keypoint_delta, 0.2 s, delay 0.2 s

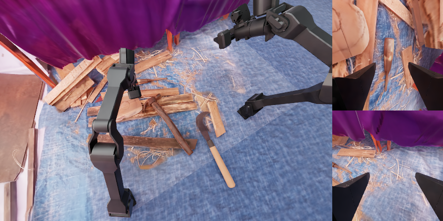R 266 396 534, -42 65 63, 82 -2 57, 86. L -181 545 388, -15 84 52, -21 -54 81, 59. Camera 666, 0 93 36, 100 0 0

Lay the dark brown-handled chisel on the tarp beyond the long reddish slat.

done
